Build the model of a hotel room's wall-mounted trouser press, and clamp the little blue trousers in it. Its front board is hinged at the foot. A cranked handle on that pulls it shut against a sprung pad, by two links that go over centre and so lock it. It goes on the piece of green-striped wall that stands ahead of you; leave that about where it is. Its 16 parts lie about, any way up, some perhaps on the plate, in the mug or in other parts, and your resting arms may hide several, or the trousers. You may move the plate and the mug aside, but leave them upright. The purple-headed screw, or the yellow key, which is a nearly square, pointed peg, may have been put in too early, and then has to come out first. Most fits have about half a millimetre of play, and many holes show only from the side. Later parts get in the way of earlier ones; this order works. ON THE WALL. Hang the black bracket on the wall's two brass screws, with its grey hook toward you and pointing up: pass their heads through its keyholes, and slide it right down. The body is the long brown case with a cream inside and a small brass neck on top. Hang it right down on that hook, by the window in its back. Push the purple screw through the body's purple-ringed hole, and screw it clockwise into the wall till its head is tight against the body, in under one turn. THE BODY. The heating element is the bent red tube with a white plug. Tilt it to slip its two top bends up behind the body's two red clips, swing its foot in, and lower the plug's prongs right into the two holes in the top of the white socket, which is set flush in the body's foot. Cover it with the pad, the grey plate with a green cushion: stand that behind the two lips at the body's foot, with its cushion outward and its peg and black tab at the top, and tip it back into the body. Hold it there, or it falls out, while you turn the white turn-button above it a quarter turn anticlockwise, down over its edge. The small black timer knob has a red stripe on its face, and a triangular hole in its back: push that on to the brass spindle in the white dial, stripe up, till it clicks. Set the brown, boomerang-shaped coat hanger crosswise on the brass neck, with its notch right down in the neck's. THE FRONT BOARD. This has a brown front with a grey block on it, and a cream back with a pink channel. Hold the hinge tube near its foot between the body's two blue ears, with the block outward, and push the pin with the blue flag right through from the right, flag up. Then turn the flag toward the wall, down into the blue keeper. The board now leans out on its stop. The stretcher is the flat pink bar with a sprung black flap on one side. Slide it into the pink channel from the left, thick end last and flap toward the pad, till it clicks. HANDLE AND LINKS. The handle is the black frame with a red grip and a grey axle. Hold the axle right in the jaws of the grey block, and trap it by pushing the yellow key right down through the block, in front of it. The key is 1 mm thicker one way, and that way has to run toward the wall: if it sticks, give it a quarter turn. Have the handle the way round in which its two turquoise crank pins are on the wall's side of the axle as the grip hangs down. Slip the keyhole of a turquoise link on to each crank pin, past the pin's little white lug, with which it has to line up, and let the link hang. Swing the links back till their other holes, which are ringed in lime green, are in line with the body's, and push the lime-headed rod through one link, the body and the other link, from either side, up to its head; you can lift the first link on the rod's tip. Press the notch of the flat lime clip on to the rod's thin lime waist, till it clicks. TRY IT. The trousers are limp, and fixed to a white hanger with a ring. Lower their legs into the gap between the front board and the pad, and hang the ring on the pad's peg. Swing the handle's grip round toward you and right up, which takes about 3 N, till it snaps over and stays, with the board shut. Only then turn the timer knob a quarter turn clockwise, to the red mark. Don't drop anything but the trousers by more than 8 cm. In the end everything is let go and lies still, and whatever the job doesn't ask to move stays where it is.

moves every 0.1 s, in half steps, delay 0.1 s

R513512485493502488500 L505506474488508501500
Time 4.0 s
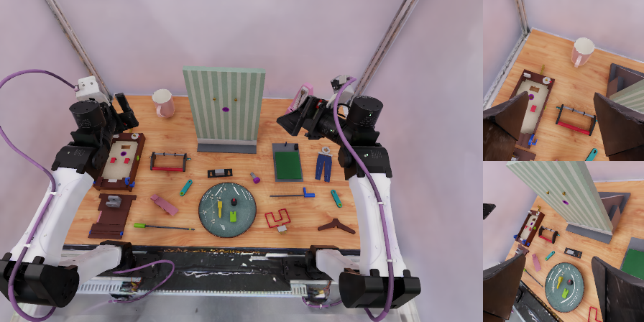C560 R537635361441525576574554540086 L411648377478530593596489526086

R528524468487506479500 L507510448476514503500
R541534454480508467500 L512512421466524504500
R551528443480510459500 L514500401462528506500
R539510454490506467500 L508488421474522503500
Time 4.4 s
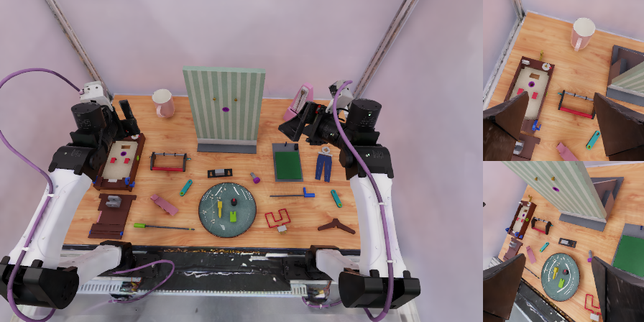C560 R540641358445537575579551533086 L413653371485542590598493520086

R539514448488506465500 L509496417470524506500
R543524443484506463500 L511510413464526506500
R537510454490506471500 L508510429470520506500
R539510450490506467500 L509506419470522506500
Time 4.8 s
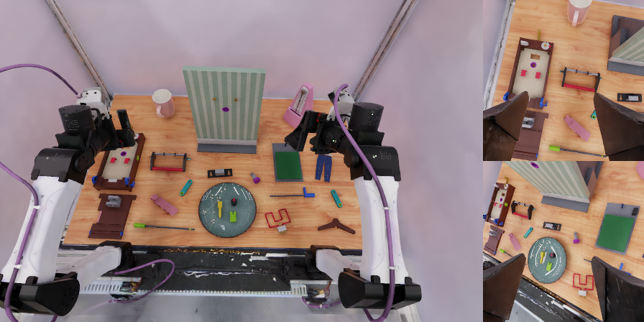C560 R545645352454552572587541527086 L414653360493555583599497511086

R543514445488506465500 L511506411466526504500
R535506454490504471500 L508500427474520503500
R539508450488506467500 L509500419472522504500
R541510448488506465500 L511508415468524504500
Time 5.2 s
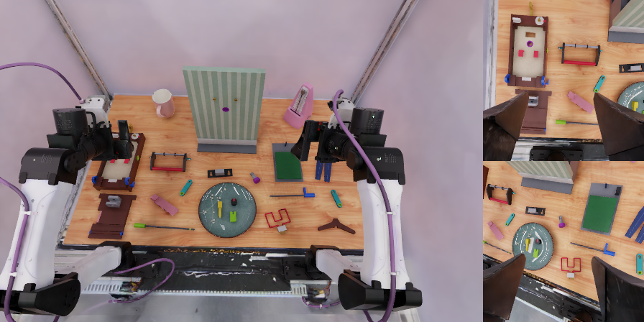C560 R551649346464563568593530521086 L415654350500566575600499501086

R536506456490504471500 L508506425472522504500
R533506454490504471500 L508502427474522503500
R530504456492502472500 L508504433474520503500
R530504458492502472500 L508504435476520503500
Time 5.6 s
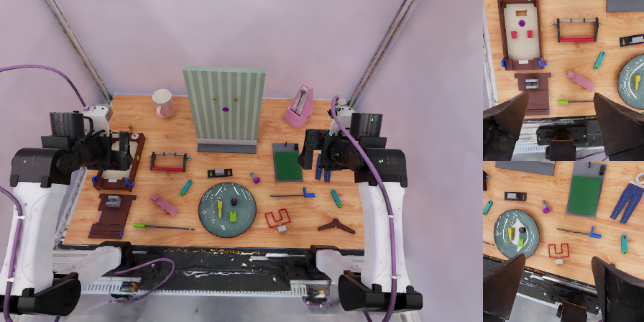C560 R556653340475573564597520516086 L417656340506576565600500492086

R524498465495500476500 L507502450480516503500
R520498469495500478500 L506502466486512503500
R518496473497500482500 L503500480492508500500
R517494475497500484500 L503496490
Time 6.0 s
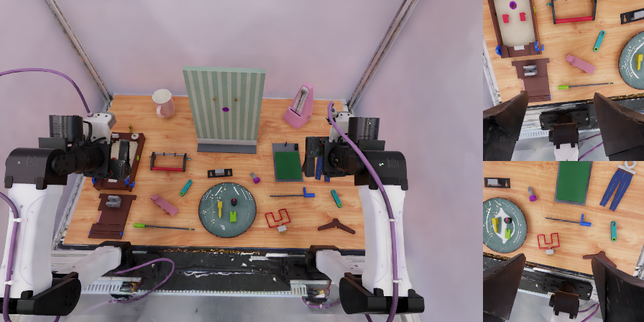C560 R559656336483578560598511514086 L417657334508582557599500486086

R515494477499500484500 L502494494
R513496477497500486500 L502492496
R513496479497500486500 L502492498
R513498479497500486500 L500492498
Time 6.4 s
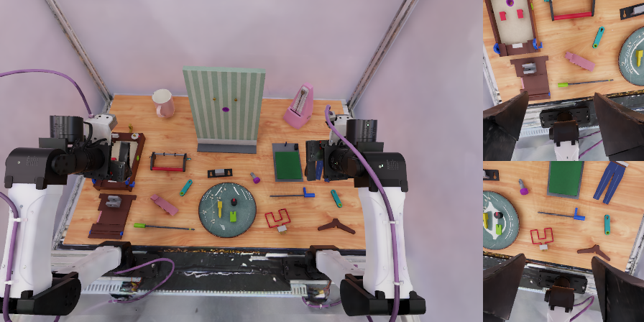C560 R561656333488581558599505512086 L418657333509582556599500484086

R509496481499500490500 L500494498
R505494486500498492500
R503494488
R502494492
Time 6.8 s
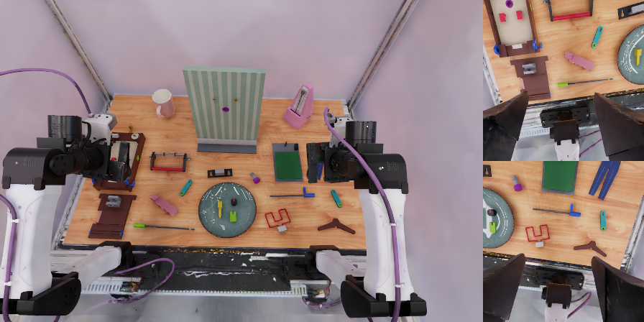C560 R562657332492582557599502511086 L418656333510582556599500483086

R502494492
R500494494
R500494494
R500492496
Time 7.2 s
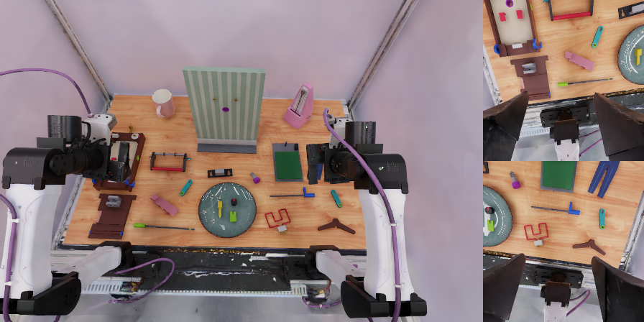C560 R563657331492582556599501512086 L418656333510582556599500483086

R500490498
R500490500
R500490502
R500494502
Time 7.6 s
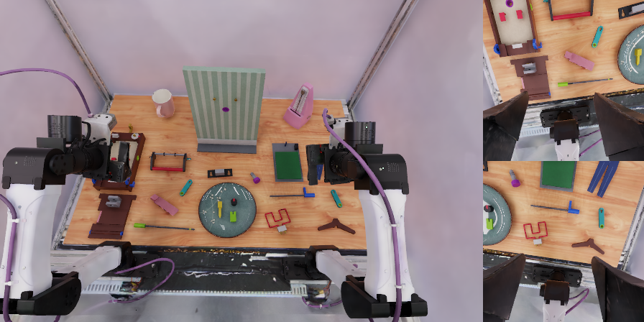C560 R563656331493582556599500513086 L418656333510582556599500483086

hold
hold
hold
R493504518514494505500 L521518513498496500500
R488508537529488512500 L543534522494494500500
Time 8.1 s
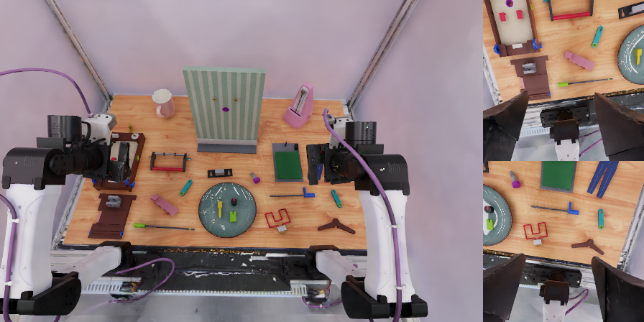C560 R563656331493582557599500513086 L418656333510582556599499483086

R485512547537484514500 L564548532490490501500
R481516553535482516500 L570560540488486501500
R477512561535480516500 L567562544488480503500
R481510553527484512500 L542544536494480502500
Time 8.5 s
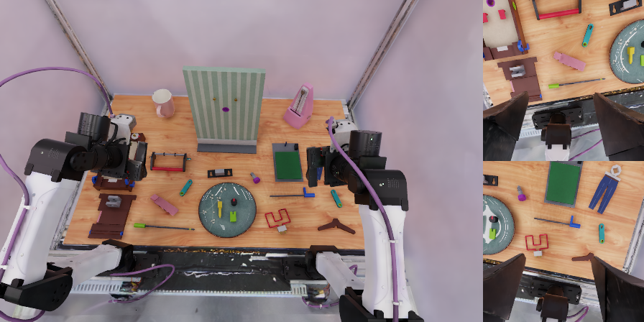C560 R562657334486573567598502518086 L428662336511585551598498481086

R481512551527484512500 L544538536496478500500
R481508549529482514500 L550538535496478500500
R481512551531482514500 L566546536494480502500
R484510543525484513500 L556540531494486502500
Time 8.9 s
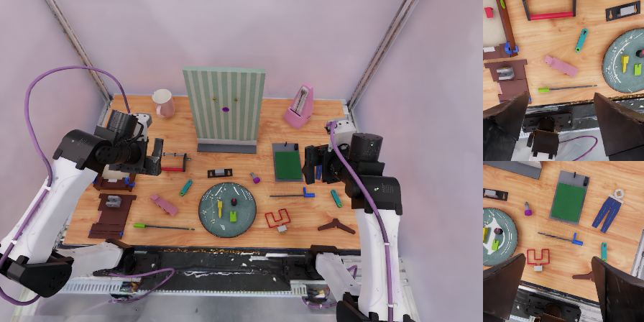C560 R560658339479563574597504524086 L436667340508588547599498486086

R481506545527482512500 L554538533496484502500
R481506545529482512500 L556532533498482500500
R481512547531480514500 L568534538496482500500
R482508539527484512500 L558526533498486500500
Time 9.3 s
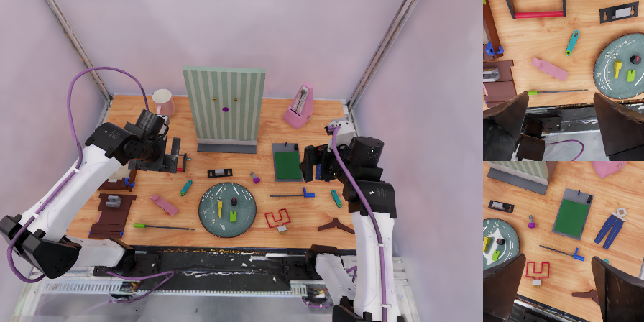C560 R558660344472554580595505531086 L445674344505591542600498491086

R482504541529482512500 L558526535498486500474
R480502543531482512500 L558526533498486500474
R481508545533480514500 L572530536498486500481
R484508537527484512500 L558530529498488502500
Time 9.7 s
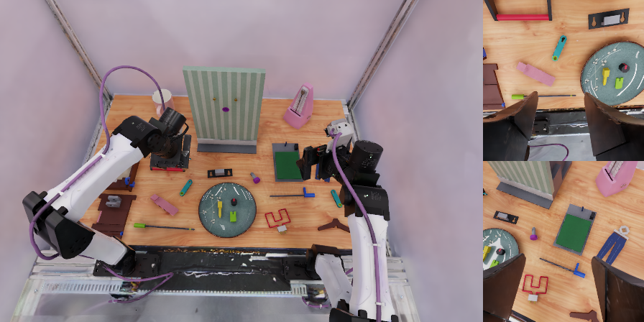C560 R556661348465543583593505537086 L455679349504593538600498495060

R484504537529484514500 L556536527496486502500
R482498537531484514500 L556534527496486502500
R482504539533482516500 L568538532496486502500
R484504531525484515500 L553534523496490504500
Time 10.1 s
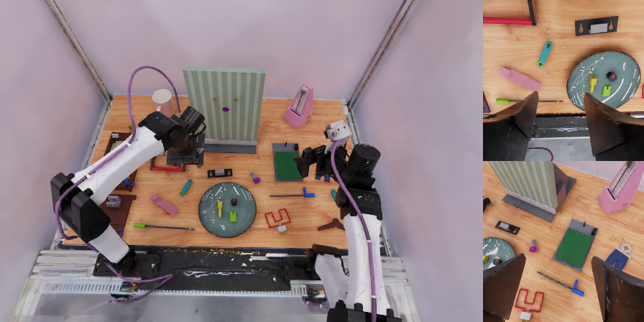C560 R555663353458531585590504543086 L465684353503594534600497499060

R486502531527484514500 L551544521496490504500
R484502533529482514500 L549544521496488504500
R484510535531482516500 L560550529496488502500
R486510527523484513500 L547544521496490502500
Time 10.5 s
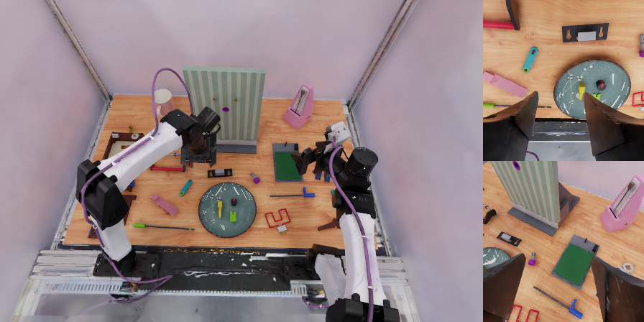C560 R553663357451518586587502549086 L473691358501595530600498502060

R486504527527484512500 L543554518496492504500
R488502527527484512500 L537552514496492502500
R487506523527484512500 L541550518498494500500
R489506521525486513500 L539552516
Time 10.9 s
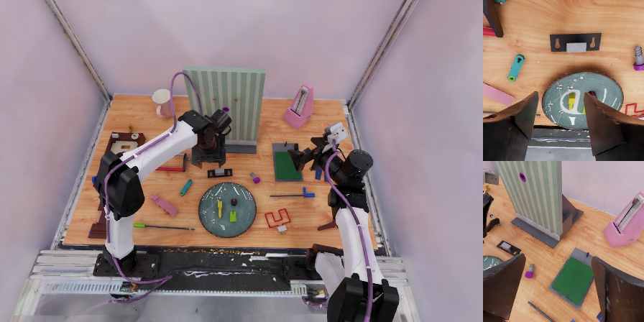C560 R551665362446507584584501554086 L479699361499596527600499506060

R493500510521490509500 L528538506
R496498500514492507500 L524530503500496500500
R498500494508494504500 L520524501
R500508494504496504500 L518526501
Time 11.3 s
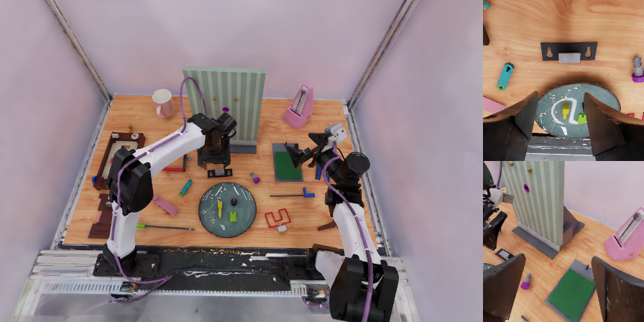C560 R550663365442497581582498558086 L482705364498597525600500507060

R500518494 L516528499
R502522494 L514528497
R502524494494498504500 L512530495
R502518498 L512530493
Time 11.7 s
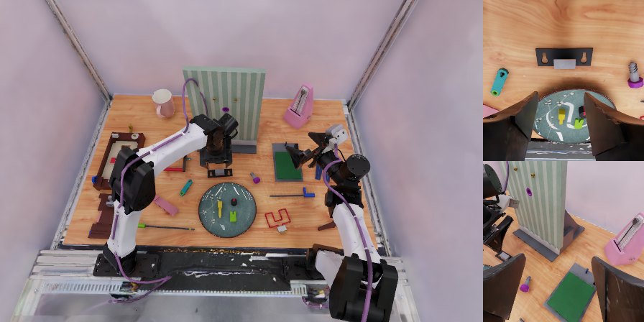C560 R550663365441495581581498559086 L484707365499596526600498508060

R500508498 L510532491496498504500
L507528490496498504500
L505522488496500504500
L505514488
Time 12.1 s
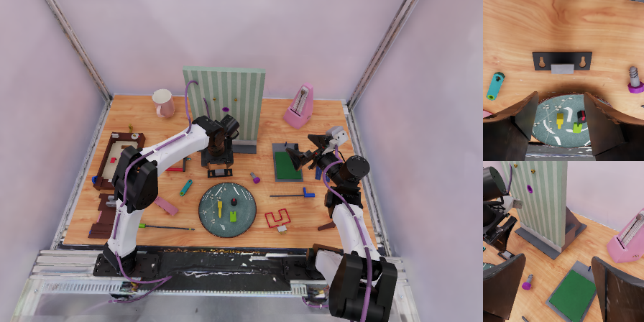C560 R550665365441495580581500559086 L484710366499597526600499508060

L505510488
L503510488
L503510488
L503510488
L499510490
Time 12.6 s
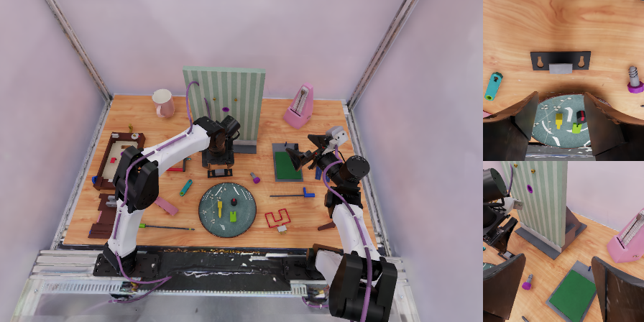C560 R550665364441495580580500559086 L485710366499597526600499508060

L496510494
L492510496
L492508498
L494504500
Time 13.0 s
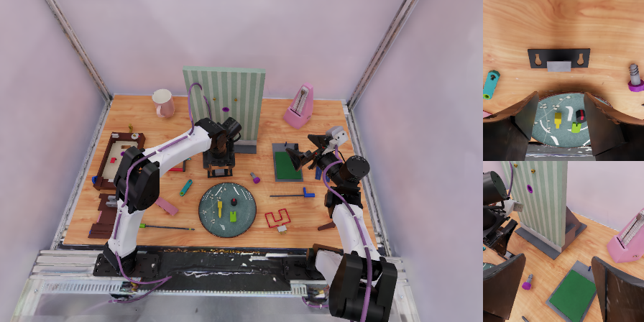C560 R550665364441495580580500559086 L486711364499597525600499508060

L496500502
L496498502
L496498502
hold
hold
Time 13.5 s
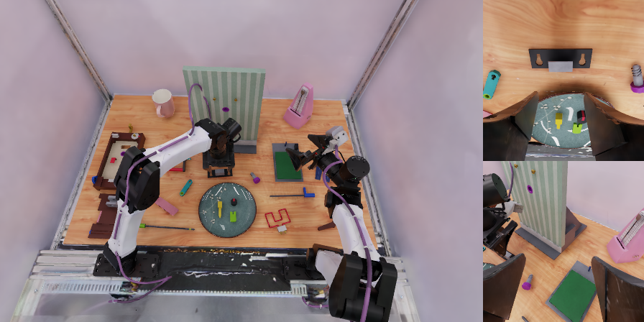C560 R550665364441495580580499559086 L485712364498597525600500508060

hold
L496518506500498500500
L495536512
L495538512
L497542516502498500500
L497536520
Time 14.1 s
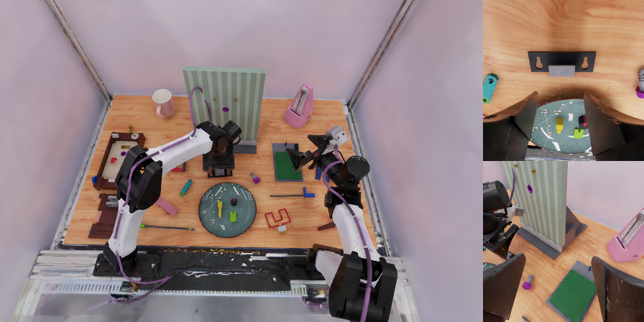C560 R550665364441495580580500559086 L485716364497597524600501508060

L497532522
L497528520
L497520516
L497518514
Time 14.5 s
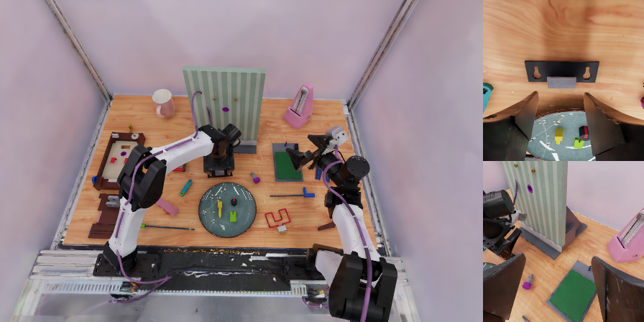C560 R550665364441495580580500559086 L485721365497597525600501509060

L497516514
L497518512
L495522512
L495520510
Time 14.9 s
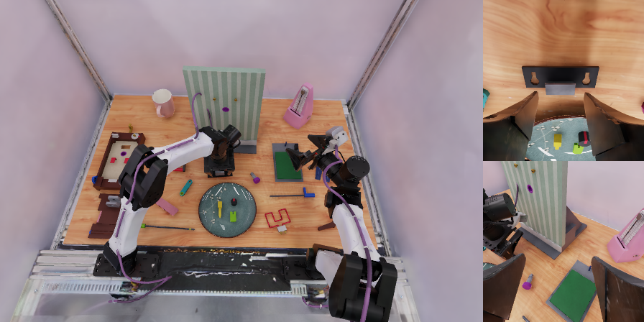C560 R550665364441495580580500559086 L485723366497597525600500509060

L495514510
L495508510
L495504510
L494504508
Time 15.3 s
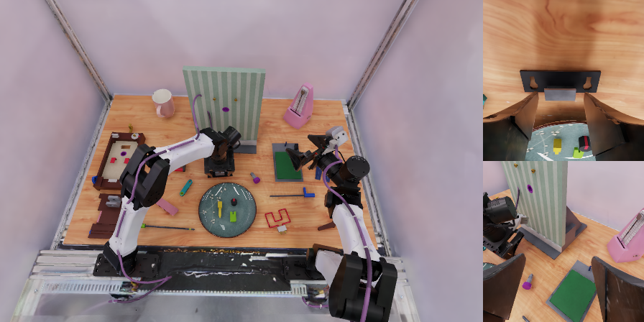C560 R550665364441495580580500559086 L485725367497597525600500509060

L494504506
L496502502
hold
hold
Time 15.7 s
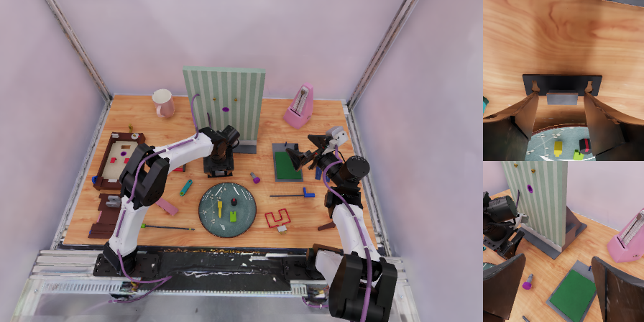C560 R550665364441495580580500559086 L484725368497597526600500510060

hold
L502500498500500500460
L502500498500498500460
L502500498500498500460
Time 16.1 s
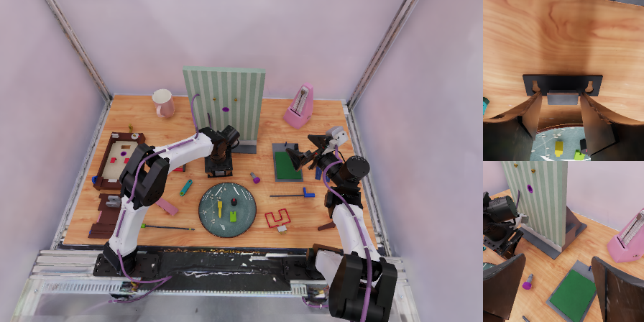C560 R550665364441495580580500559086 L484725368497597526600500509043

L502500498500498500465
L502500498500500500465
L502500500500500500465
hold
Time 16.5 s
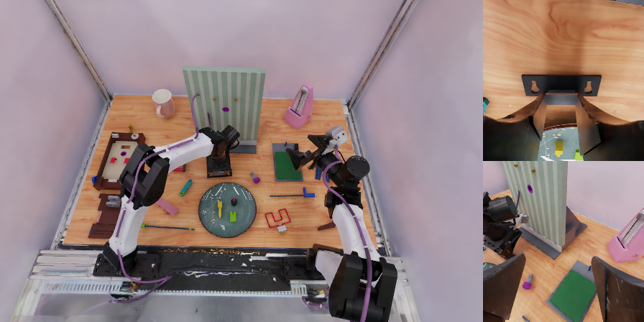C560 R550665364441495580580500559086 L484725368497597526600500509036

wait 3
L500478500
L500456500
L500436500
L502418502
L502412502
L500412500
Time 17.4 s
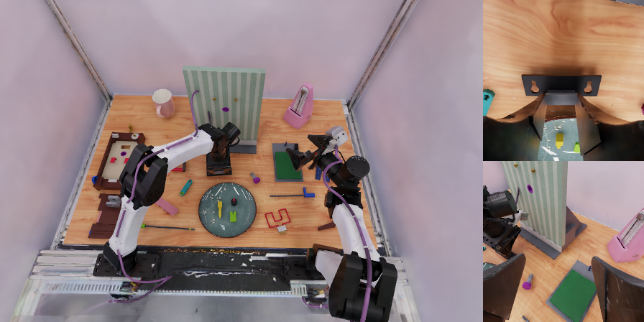C560 R550665364441495580580500559086 L484721368496597525600501509036

L502400498508500498490
L504384498514500497490
L504366500528502498490
L506346502542502496490
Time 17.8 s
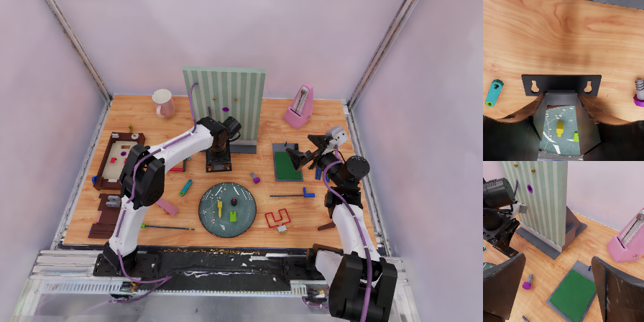C560 R550665364441495580580500559086 L484714368495597525600503509036

L508340504554502495490
L508342508562502492490
L505368510564500494490
L503392514564500494490
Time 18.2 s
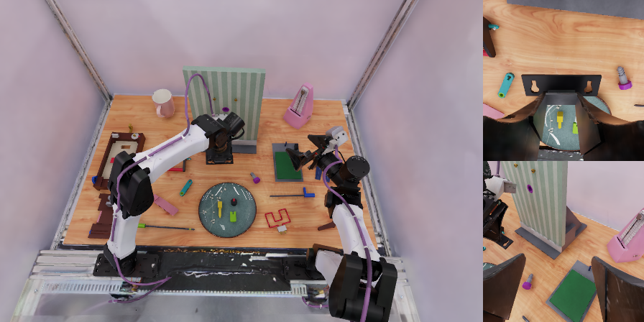C560 R550665364441495580580500559086 L486697367496590544600502506036

L505406520564500494490
L507404524566500494490
L510396527570500492490
L512390527572500490490
